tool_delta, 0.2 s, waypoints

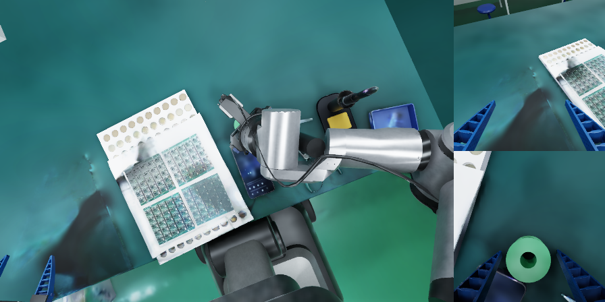R -9 723 74, -25 94 23, 68 0 73, 79. L -481 528 -240, -2 58 81, 100 1 2, 101. Camera 741, -8 100 1, 100 8 0

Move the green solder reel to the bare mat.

R500500500500500499465
